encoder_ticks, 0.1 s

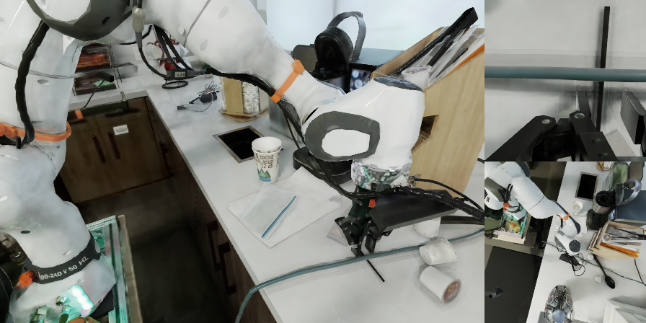R joints -10 28 -19 -107 11 133 -111, 565 -286 22, -2 1 -100, -98 21 2, 30. Camera 195 -554 480, 34 80 -50, 90 -44 -9
1938,2365,1837,830,2169,3563,784,30

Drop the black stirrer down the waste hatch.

1938,2370,1840,822,2175,3585,781,30
